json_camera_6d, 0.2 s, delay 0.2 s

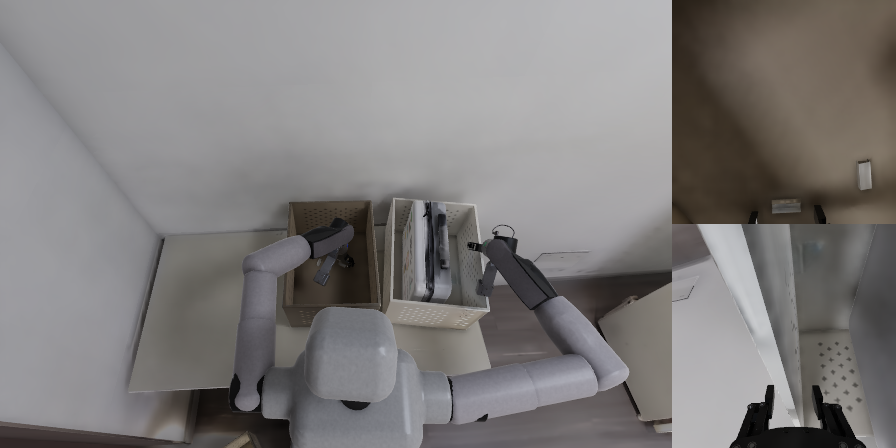R 481 78 1216, 14 0 99, -97 -19 13, 39. L 24 147 1399, 8 44 89, -88 -40 27, 58. Camera 1286, -1 -55 -84
{"right": {"position": [0.481, 0.078, 1.216], "rotation": [-0.190, 0.981, 0.027, -0.972, -0.192, 0.134], "gripper": 0.039}, "left": {"position": [0.024, 0.147, 1.399], "rotation": [-0.473, 0.806, -0.356, -0.878, -0.396, 0.269], "gripper": 0.058}}

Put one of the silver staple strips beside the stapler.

{"right": {"position": [0.481, 0.077, 1.216], "rotation": [-0.188, 0.982, 0.028, -0.973, -0.190, 0.133], "gripper": 0.040}, "left": {"position": [0.023, 0.151, 1.406], "rotation": [-0.474, 0.806, -0.356, -0.877, -0.398, 0.268], "gripper": 0.058}}
